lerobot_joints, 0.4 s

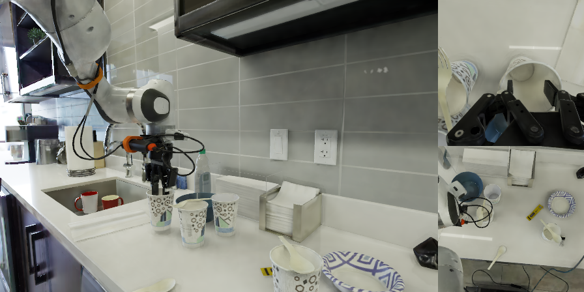R joints 10 10 12 -116 -1 125 22, 535 215 119, -3 1 -100, -3 100 2, 52. Camera 106 -423 345, 74 67 -10, 67 -74 -1
{"j1.pos": 9.8, "j2.pos": 9.9, "j3.pos": 12.1, "j4.pos": -116.3, "j5.pos": -1.4, "j6.pos": 125.2, "j7.pos": 21.5, "grip.pos": 59}

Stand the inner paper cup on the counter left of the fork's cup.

{"j1.pos": 10.3, "j2.pos": 10.1, "j3.pos": 11.8, "j4.pos": -117.7, "j5.pos": -3.2, "j6.pos": 128.0, "j7.pos": 23.8, "grip.pos": 34}
